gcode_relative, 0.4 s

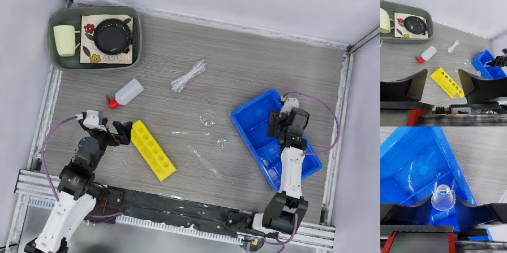R 384 -330 66, 48 8 -87, 16 -99 -1, 55. L 271 236 271, 89 -13 -43, 2 -94 33, 86. Camera 147 -22 1526, 12 1 -99, 18 -98 1

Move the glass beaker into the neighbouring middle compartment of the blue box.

T1 G91 G1 X-0.6 Y0.6 Z-0.1 A0.0 B0.0 C0.0 S14.0
